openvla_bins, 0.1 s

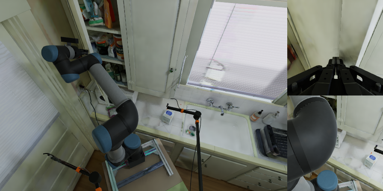R -383 -292 927, 22 -33 92, 97 18 -17, 1. Camera 1433, 0 -66 -75

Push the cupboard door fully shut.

140 114 128 128 128 128 0
